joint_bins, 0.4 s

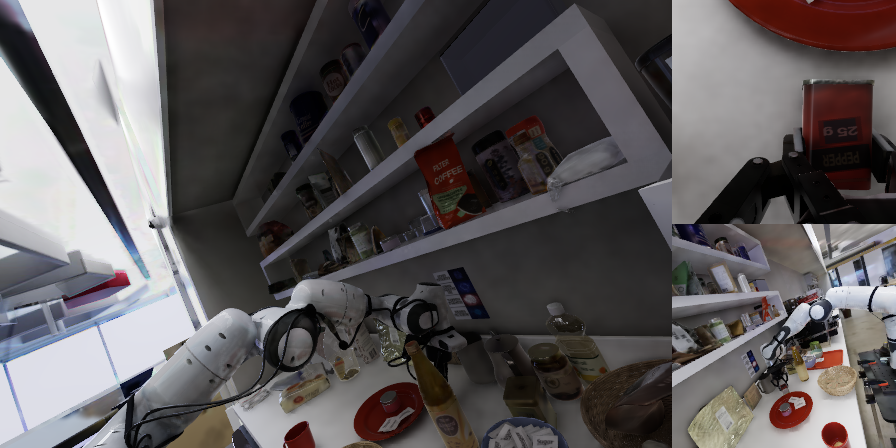R joints -10 68 11 -58 3 112 50, 715 18 30, -21 24 -95, 81 58 -3, 46. Camera 141 -663 557, 58 81 10, 76 -49 -43

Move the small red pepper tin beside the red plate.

128 129 128 129 128 127 128 17
